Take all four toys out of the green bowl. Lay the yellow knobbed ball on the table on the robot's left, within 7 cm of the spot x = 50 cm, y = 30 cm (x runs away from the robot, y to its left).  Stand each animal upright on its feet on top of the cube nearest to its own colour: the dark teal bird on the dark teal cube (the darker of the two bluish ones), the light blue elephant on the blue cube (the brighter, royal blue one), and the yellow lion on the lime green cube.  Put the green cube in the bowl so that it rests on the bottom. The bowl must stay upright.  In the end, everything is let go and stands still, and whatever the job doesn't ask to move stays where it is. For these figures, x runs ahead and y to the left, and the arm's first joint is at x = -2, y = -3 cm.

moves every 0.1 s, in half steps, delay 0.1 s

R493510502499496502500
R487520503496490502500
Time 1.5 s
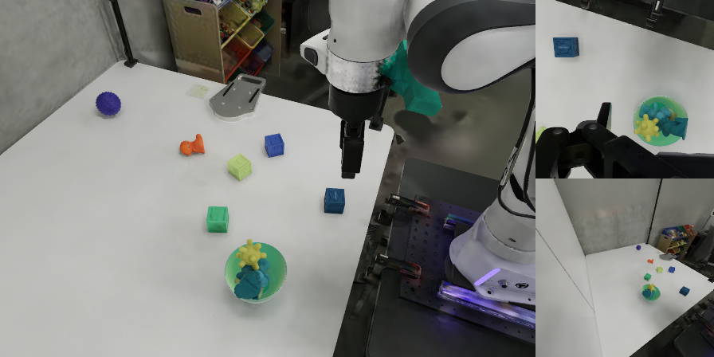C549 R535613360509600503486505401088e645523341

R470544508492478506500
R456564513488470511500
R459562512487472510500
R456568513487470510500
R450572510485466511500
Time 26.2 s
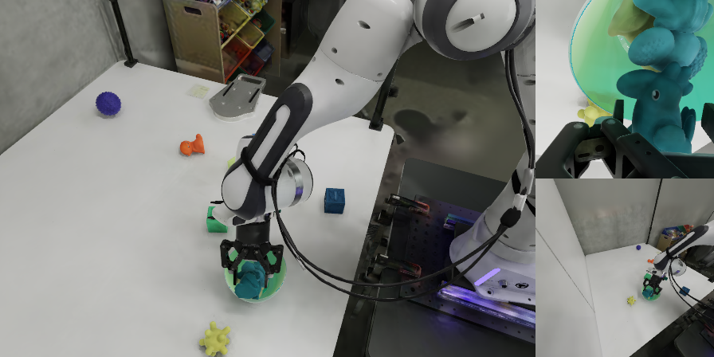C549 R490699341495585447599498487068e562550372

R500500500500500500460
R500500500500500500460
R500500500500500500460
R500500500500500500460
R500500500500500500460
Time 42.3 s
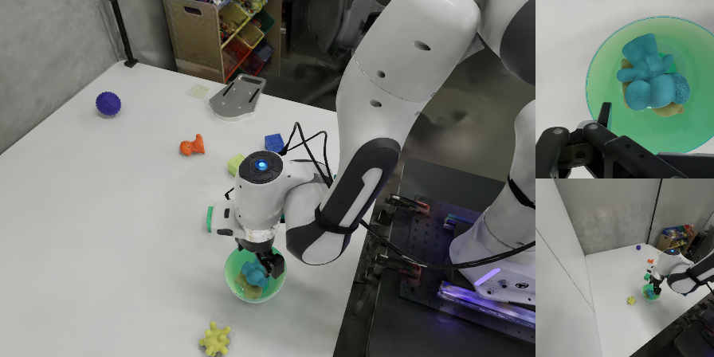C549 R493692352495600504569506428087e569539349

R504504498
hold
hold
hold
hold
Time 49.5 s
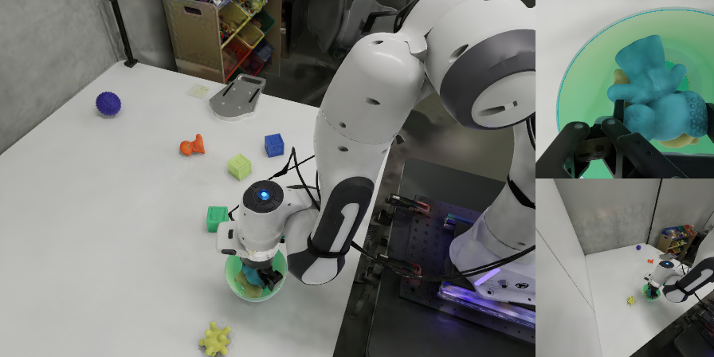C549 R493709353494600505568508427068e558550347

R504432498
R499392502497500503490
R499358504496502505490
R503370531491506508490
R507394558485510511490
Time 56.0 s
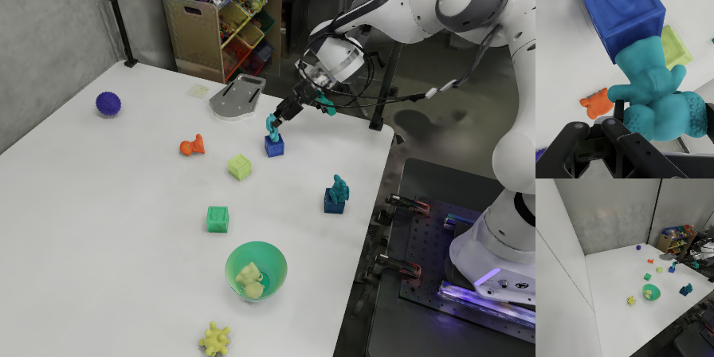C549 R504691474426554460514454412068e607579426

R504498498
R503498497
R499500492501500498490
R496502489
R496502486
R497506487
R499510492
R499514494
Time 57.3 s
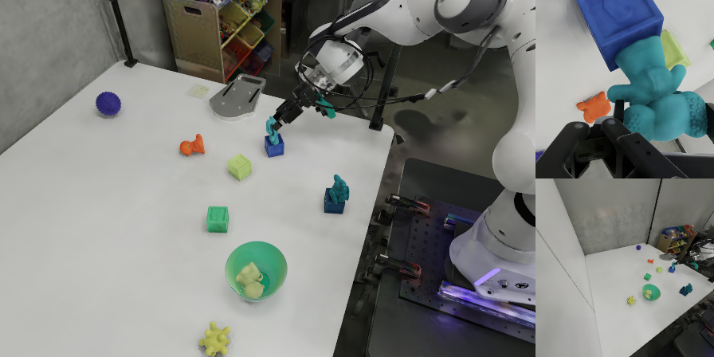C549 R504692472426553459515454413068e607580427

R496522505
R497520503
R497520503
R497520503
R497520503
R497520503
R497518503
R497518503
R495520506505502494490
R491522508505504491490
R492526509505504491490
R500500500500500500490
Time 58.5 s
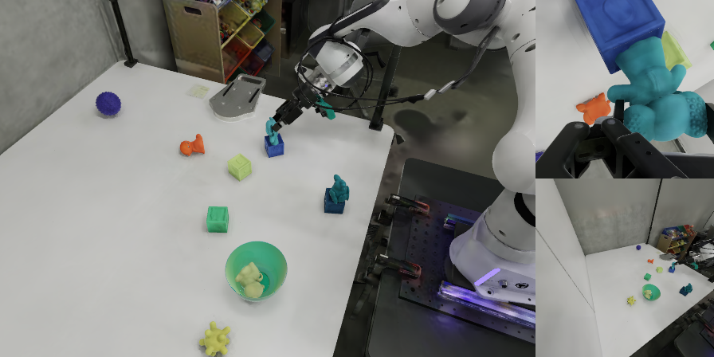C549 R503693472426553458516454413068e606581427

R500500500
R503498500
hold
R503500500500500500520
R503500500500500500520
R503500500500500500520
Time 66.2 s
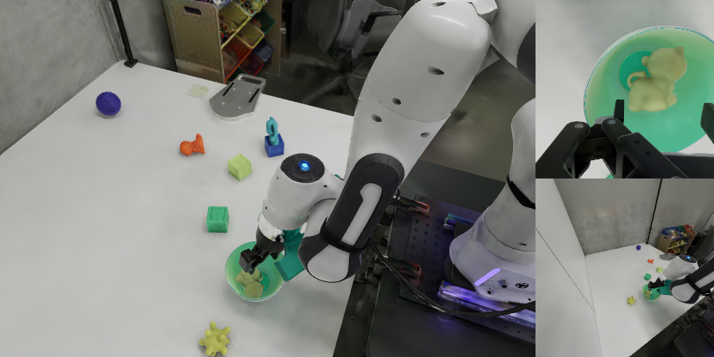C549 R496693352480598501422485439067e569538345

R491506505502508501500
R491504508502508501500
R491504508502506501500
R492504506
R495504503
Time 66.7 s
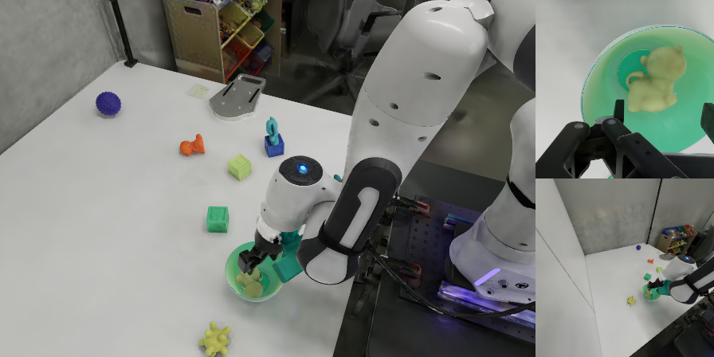C549 R496694352480598502421485441067e569539344

R497502503
hold
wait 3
R498506499
R496514502
R490534502496500499500
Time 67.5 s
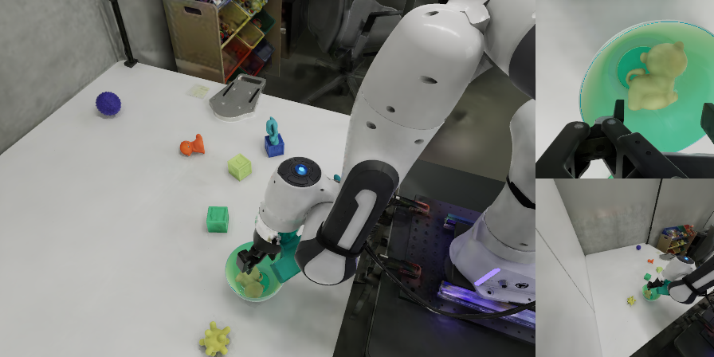C549 R495694353479598503420485442067e568540344

R486554501
R482566503
R481574505
R485556503
R484550500
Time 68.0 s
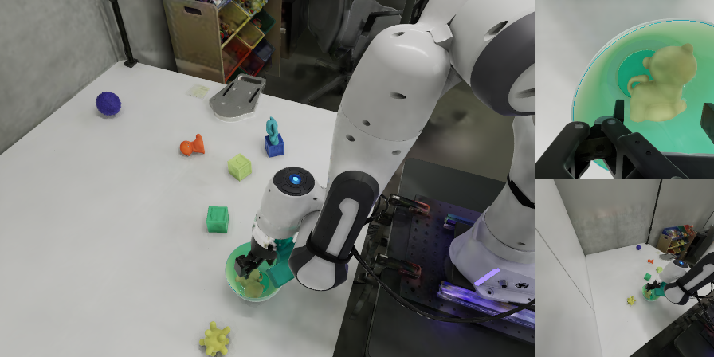C549 R493703354480598502419485443067e561546346

R484544497
R487532497
R488530498
R490528499
R490524499
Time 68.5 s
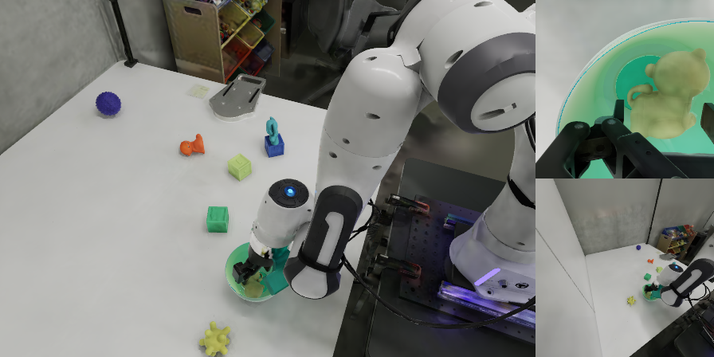C549 R492711354480598502419485444067e556553347

R490520499
R491518498
R491518498497494500500
R491520498497494500500
R493518499
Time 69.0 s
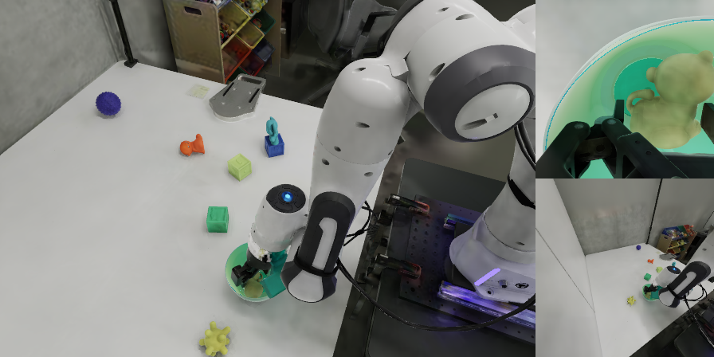C549 R491714354480598502419485444067e554556347

R494512501
R496506499
R497502497
R497500497
R497500497
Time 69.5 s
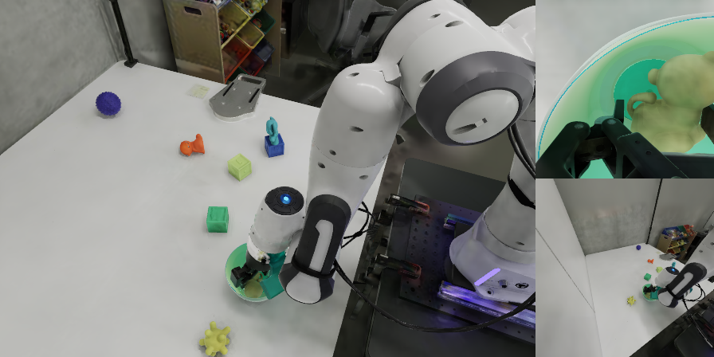C549 R490716354480598502419485443067e553558348

hold
hold
hold
hold
hold
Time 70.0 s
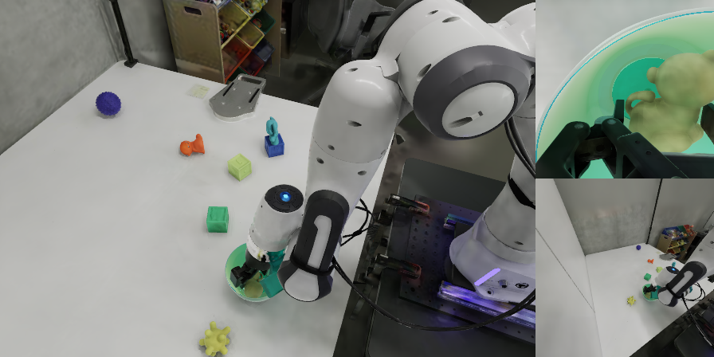C549 R490716354480598500420484442067e553558349

hold
hold
hold
hold
R500500500500502500460
R500500500500502500460
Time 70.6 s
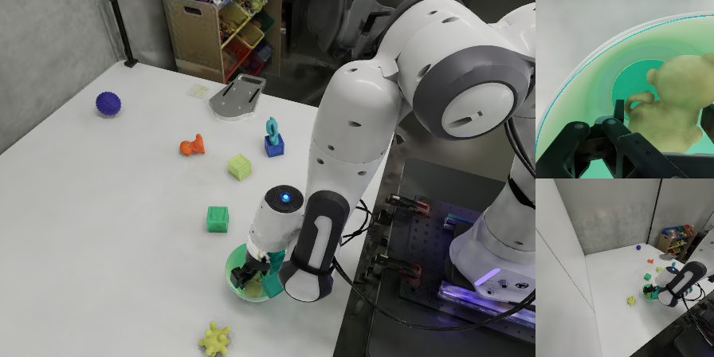C549 R490716353480598500421484441066e553558349

R500500500500502500460
R501500498500502500460
R504502498501502498460
R504502498501502498460
R504502498501502498460
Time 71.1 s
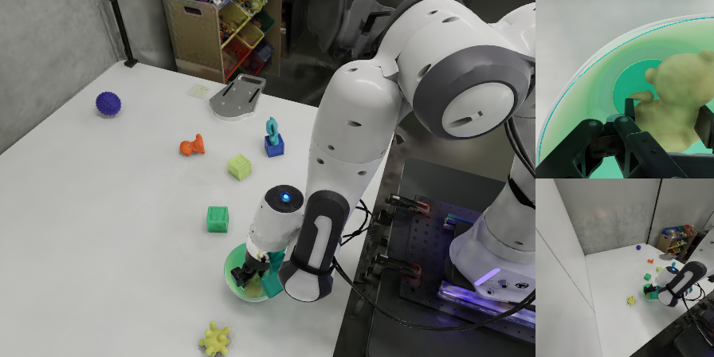C549 R489716354479598501421484441053e553558349

R504502498
R503502500
R503502500
R503502500
R508494499
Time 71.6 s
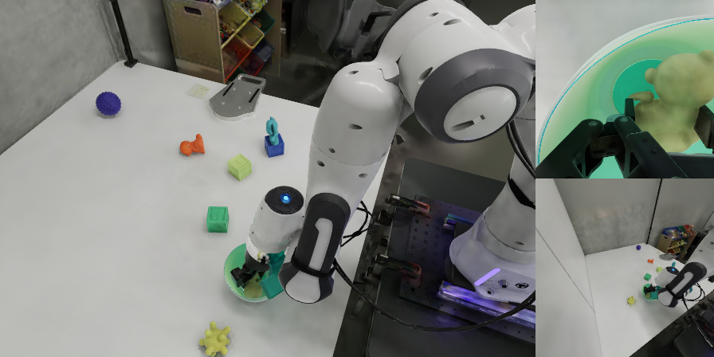C549 R489716353479598501420484442053e553558348

R513486500
R513460500
R513436500
R510392501
R507354498
R506348508501492490490
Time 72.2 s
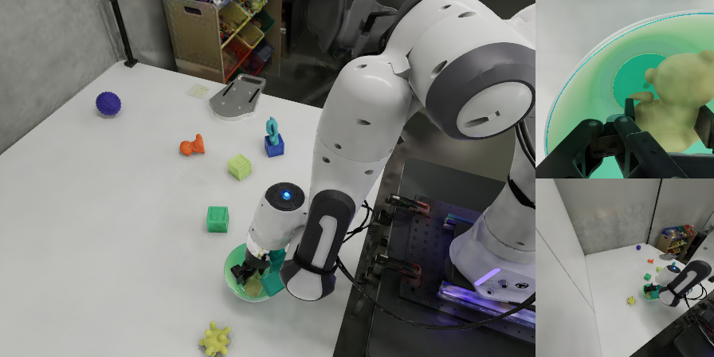C549 R489711354479598502420485441053e556554347

R510356516503484481490
R512388536505474473490
R512420554510468466490
R505448569512464463490
R497464578512462463490
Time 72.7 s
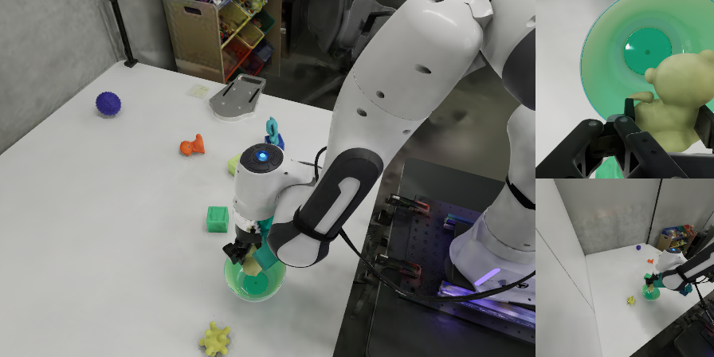C549 R489692358491599504425495434053e567540342

R490474580512460463490
R486480579514458462490
R483486582514458462490
R481490583514458462490
R481492586512460461490
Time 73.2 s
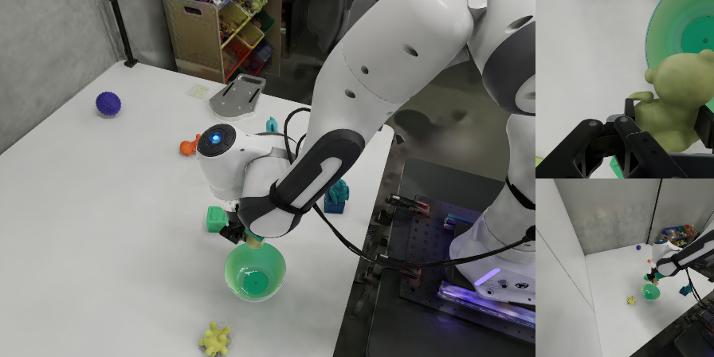C549 R490686373514598514445520419053e565542343

R481492588513460459490
R480492590513460459490
R477492590512460461490
R477494590512460461490
R477494590512460461490
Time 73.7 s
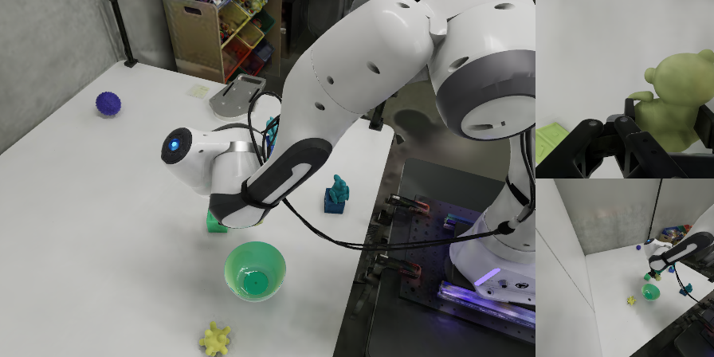C549 R489685387533590528472538412053e558551344

R477494590512460458490
R477494590512460458490
R477494590512460458490
R477494590512460458490
R477494590512462458490
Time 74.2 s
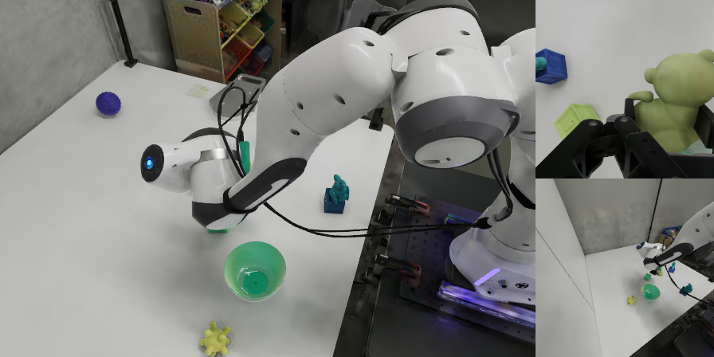C549 R487685402545577546505549413053e550562344

R477494590512462458490
R478494591511462459490
R478494591511464459490
R480494590512464458490
R480494590512464458490
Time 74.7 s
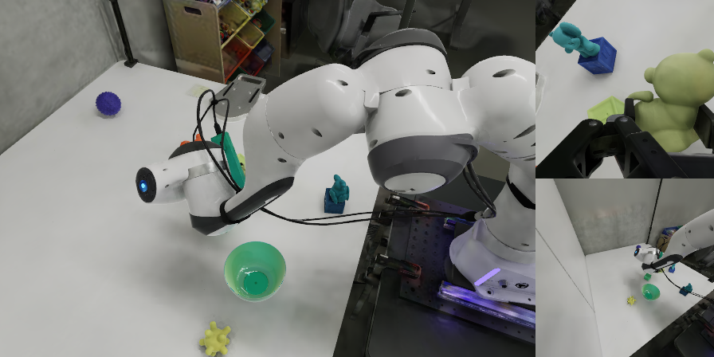C549 R485685416548562562534552421053e545573345

R478496589512464458490
R481498588512464458490
R481498588512464458490
R481500588513464459490
R478504589512464458490
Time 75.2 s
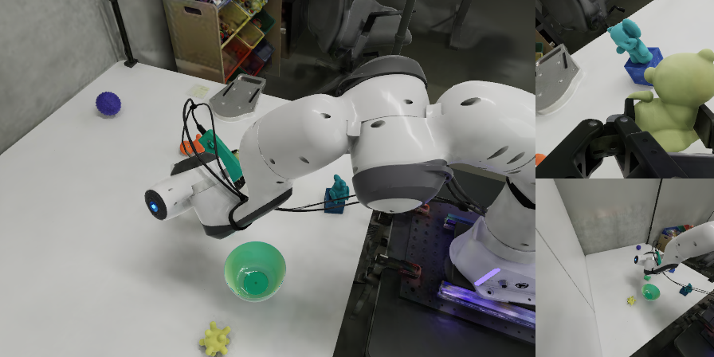C549 R483685432545541579566545440052e542584345

R477508587511464459490
R475516586509464461490
R476522579509466464490
R479520563506472471490
R483526543501482480490
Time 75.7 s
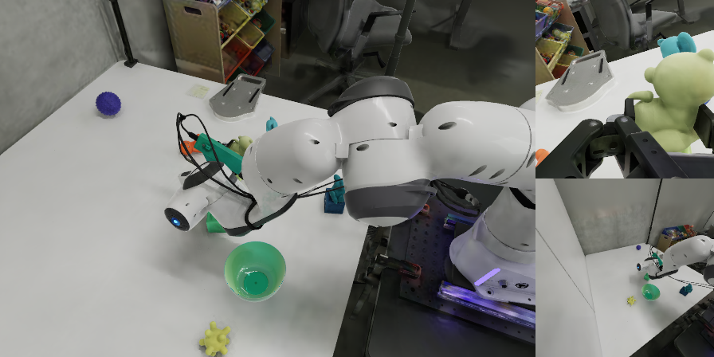C549 R481687446534523591586532460052e541593346

R484528528499488486490
R483528520498492490490
R485526518496494492490
R486524520497494495490
R488522521497496495490
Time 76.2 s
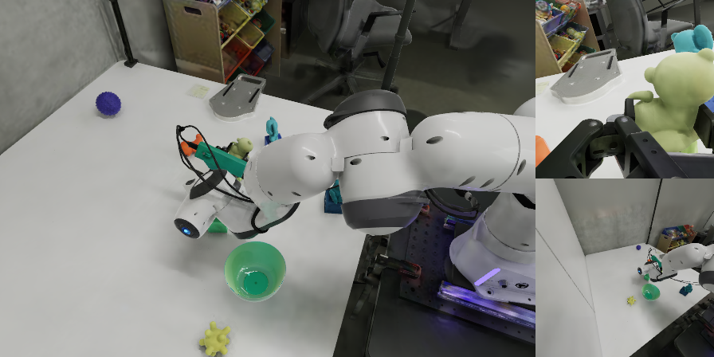C549 R480692448530519593590527466052e541599347

R488522521495496496490
R489522522495496496490
R491518521495496496490
R490512518495498496490
R490508518495498496490
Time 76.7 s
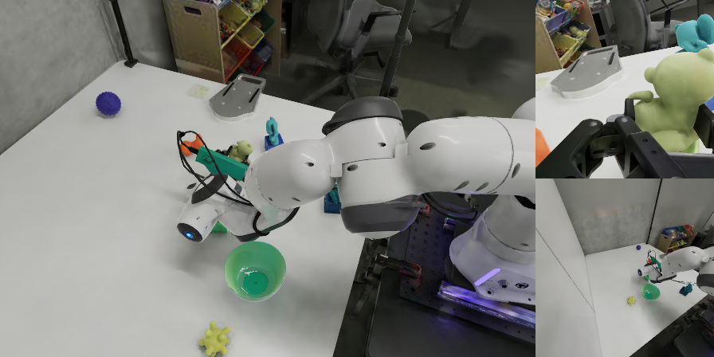C549 R480696449529518594591526467052e541602347

R489504517494498498490
R492502516494498498490
R493502518494498498490
R496502515
R497502510
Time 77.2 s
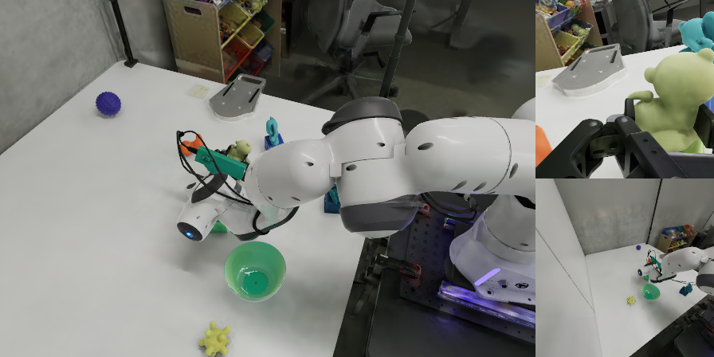C549 R479696450528518594591525468052e541603348

hold
R499502494
R501502493
R501500493
R503498497
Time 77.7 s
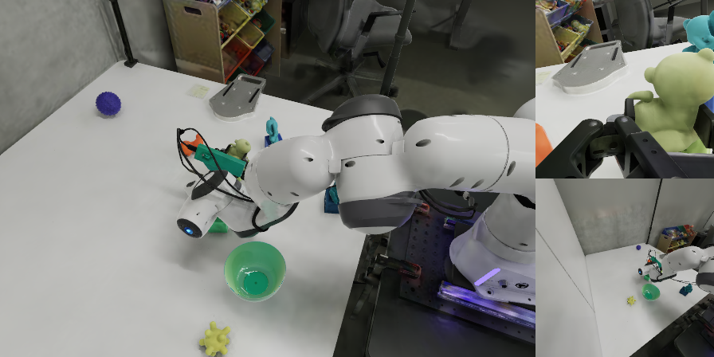C549 R478697451528520594592524468052e541603350

R503496500
R503494500
R503496500
R503496500
R506498499
R506498499
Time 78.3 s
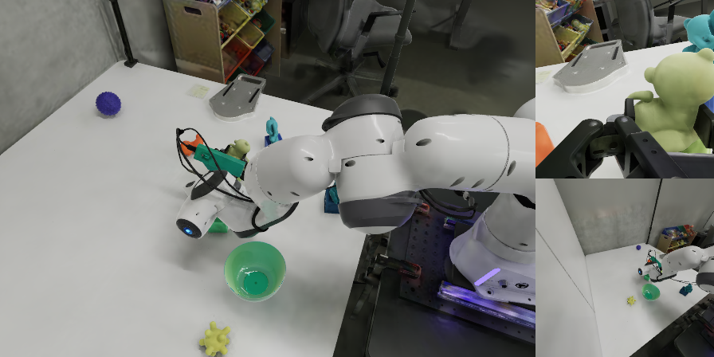C549 R478696451527520594592524468052e541603350

R506498499
R506498499
hold
hold
hold
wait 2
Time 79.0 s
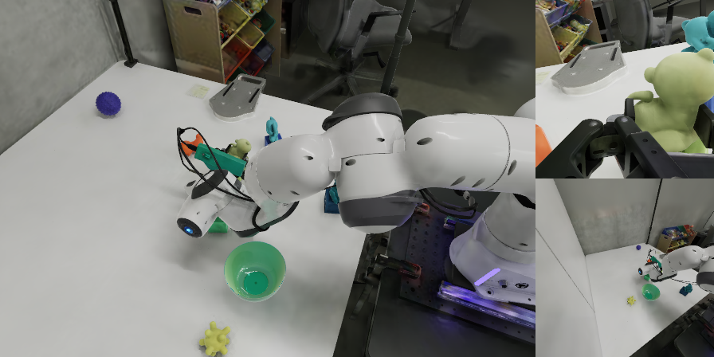C549 R479696451528520594592524468052e541603350

hold
R496502499503500503490
R494504498
R494508498
R493512499
R494516501
R493518502505500504490
R495520503505500504490
R493524505505500504490
R492524506
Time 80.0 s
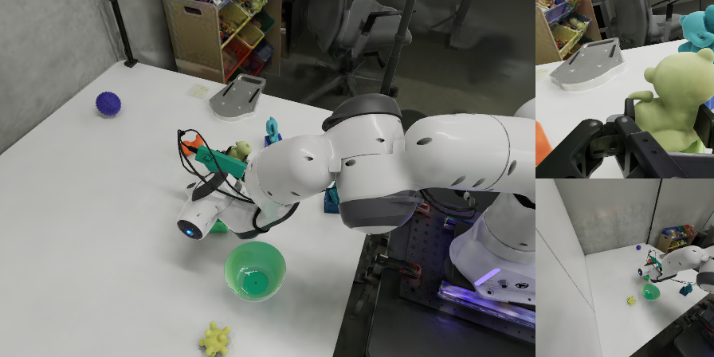C549 R479698450528521594592524468052e541603349

R492526506
R492526506
R492528506
R492526506
R500500500500500500490
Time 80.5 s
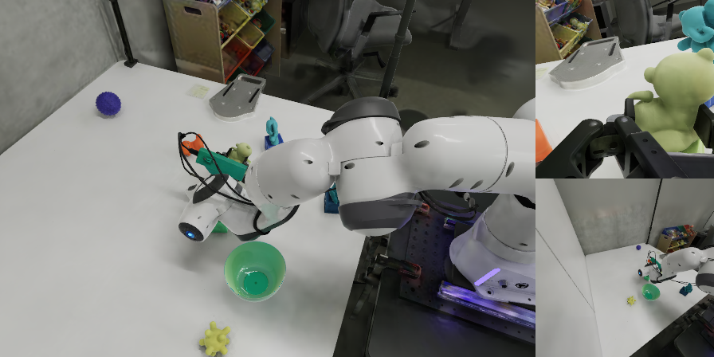C549 R479699450528520594592524468052e541604349

hold
hold
hold
hold
hold
R500504500500500500536
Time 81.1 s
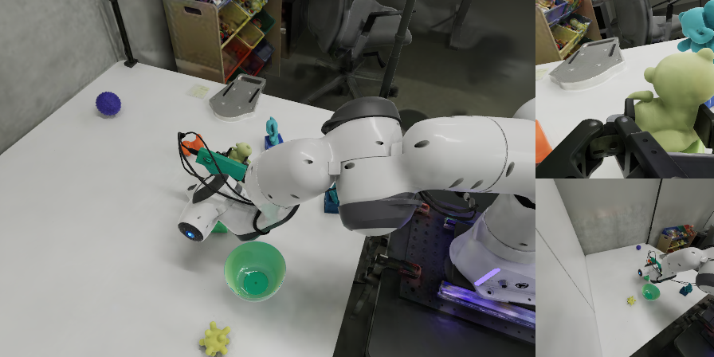C549 R479699450528520594592524468052e541604349

R500504500500500500536
R500504500500500500536
R500502500500500500528
R497502500500500500519
R497502500500500500510
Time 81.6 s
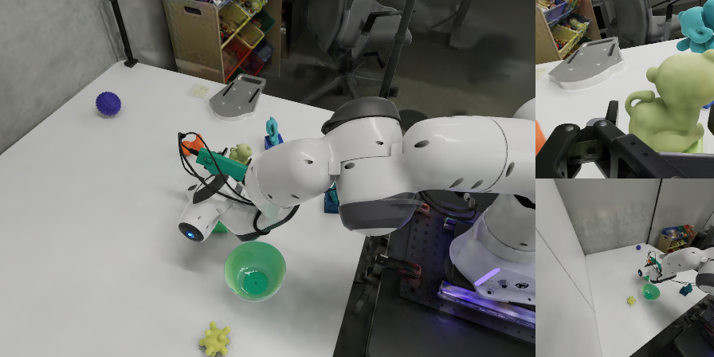C549 R479699450528520594592524468081e541604349

hold
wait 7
R497494495
R496486486
R490464465497500500500
R488442446496500499500
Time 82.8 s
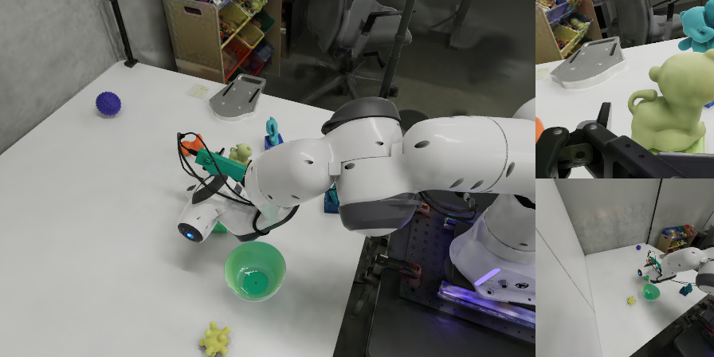C549 R478699449527520594592524468088e541603349

R490436437478500498500
R500440435464500496500
R508452437451500496500
R512462439444498495500
R514472439440496497500
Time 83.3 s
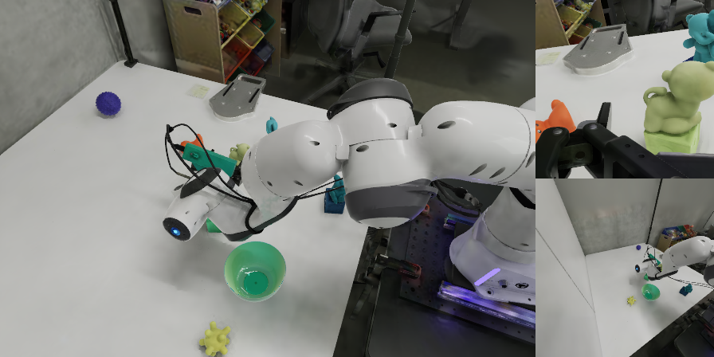C549 R472690439524532591593519468088e541591346

R516478438440496497500
R515484435440494497500
R514486431439492498500
R512488429440490500487
R511488428440488500487
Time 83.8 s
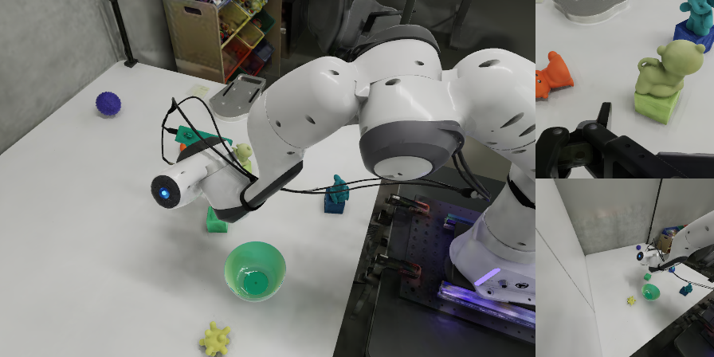C549 R470687429521561576594507468086e545573352

R511488428442486501490
R509490427443486502500
R509492427445484504500
R507494425445484504500
R507496425444482505500
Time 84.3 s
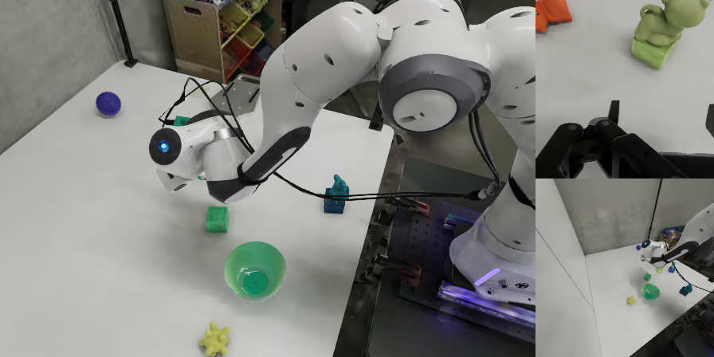C549 R467686419516582555597499474074e551562359

R506496427445482506500
R505500429447482508500
R505504429448480509500
R504514430450480510500
R506520437453480510500
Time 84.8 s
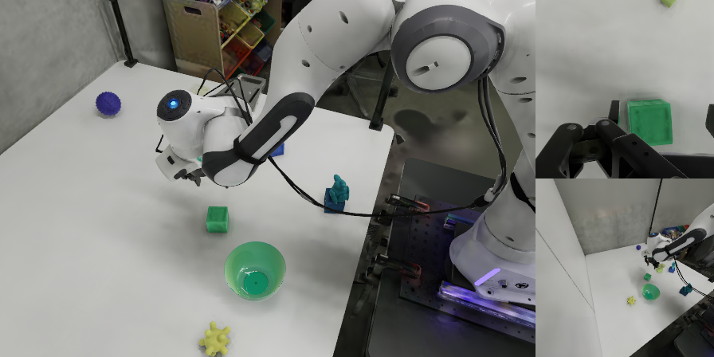C549 R465686406507597523599496487074e556557370

R508518452464486509500
R510522466476490506500
R509528474485494506500
R508534475489494504500
R508534478490494502500
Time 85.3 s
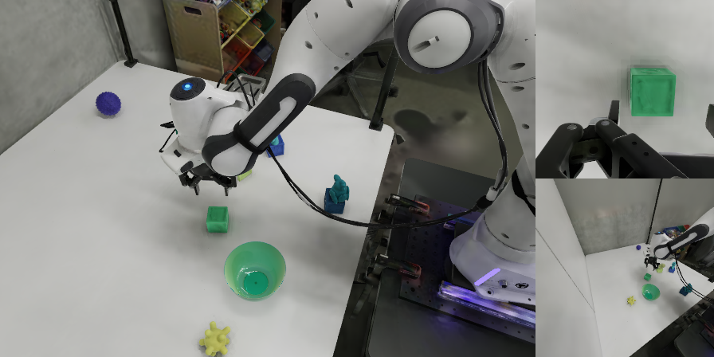C549 R464689401502600506600498494074e559557377

R507534482490496502500
R506530487490496502500
R505528488490496502500
R503526487492498504500
R502520488493498502500
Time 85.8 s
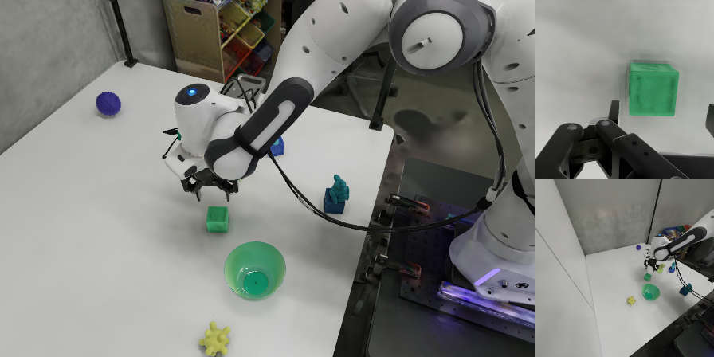C549 R465693400501600502600499496074e559559379

R500516487
R500512487
R499508489
R499508489
R501508490
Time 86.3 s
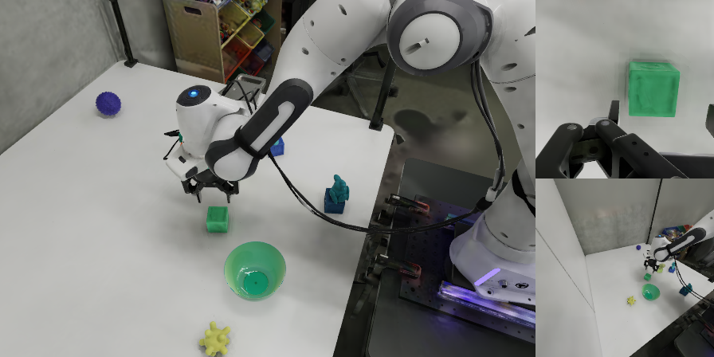C549 R465694399501600501600499496074e558559379

R501508493
R501508496
R503504497
hold
hold
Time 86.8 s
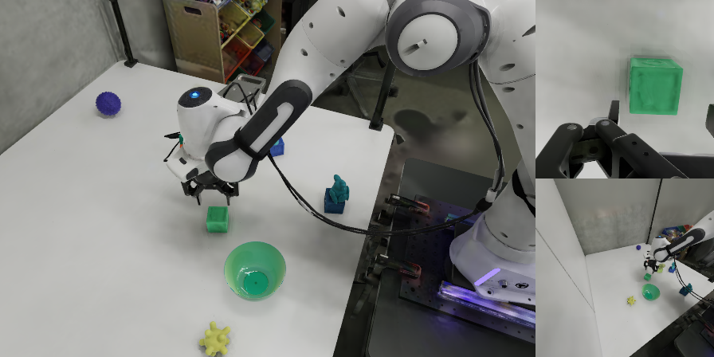C549 R465695398501600500600499497074e558560380

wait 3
R503506500
R503514500
R503534500
R503552503
R502562504
R499560507
R495546509
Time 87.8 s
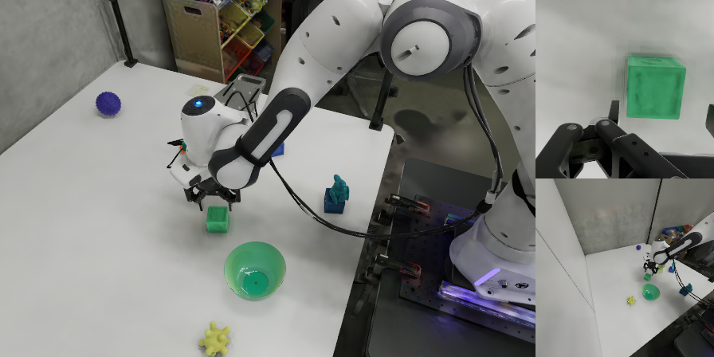C549 R466702397500600498600500496074e557563381

R491536511
R490530512
R490526512507498501500
R491522514507498501500
R493522512506498499500
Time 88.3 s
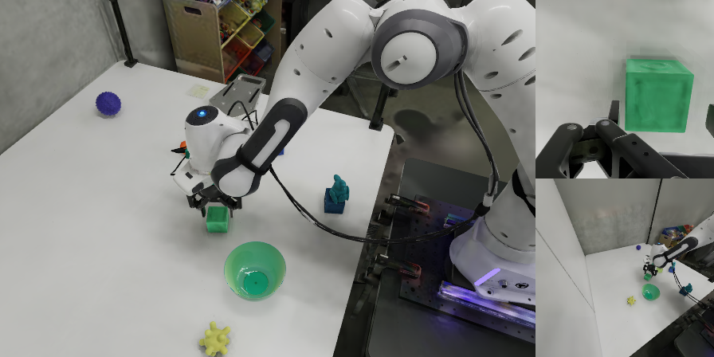C549 R466707397500600497600500496074e555567382

R493522512506498499500
R493524512506498499500
R491524514507498498500
R493518512507498498500
R491512514508498499500
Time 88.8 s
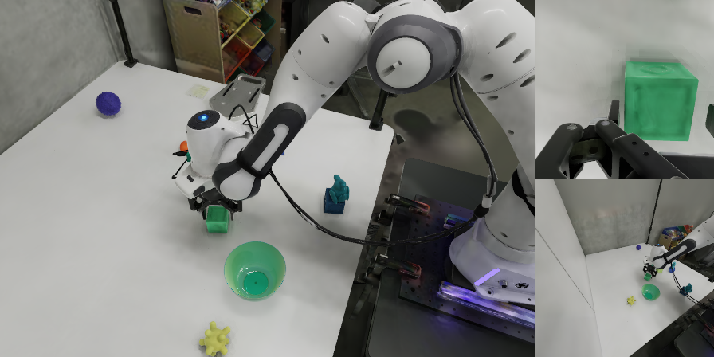C549 R467711397500600497600500495074e554569382

R491508511508498499500
R493506512508496499500
R493506512508498499500
R494506510506498499500
R495504506
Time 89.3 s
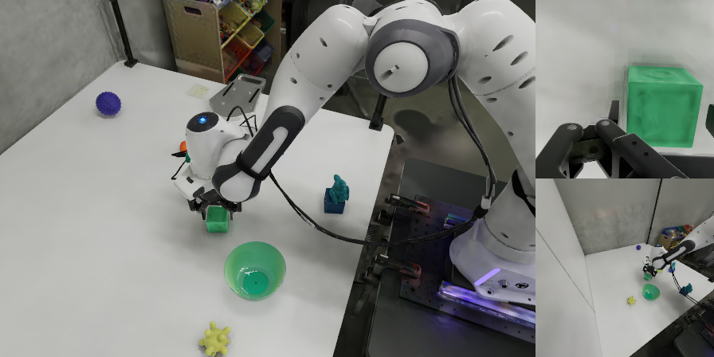C549 R466712398500600499600500497074e554570381

R497502503
hold
hold
hold
hold
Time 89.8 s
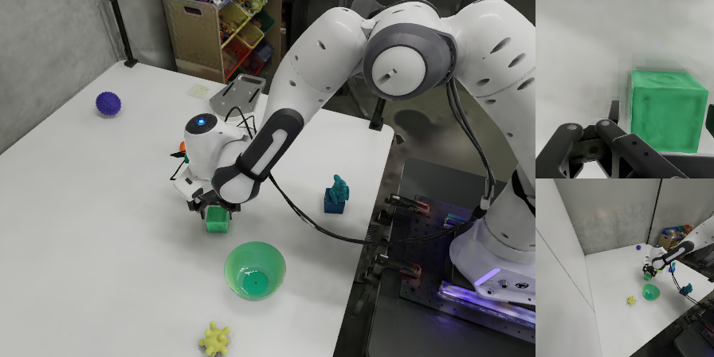C549 R465712399500600500600500497074e553571381

hold
R503500500500500500460
R503500500500500500460
R501498498500500500460
R501498498500500500460
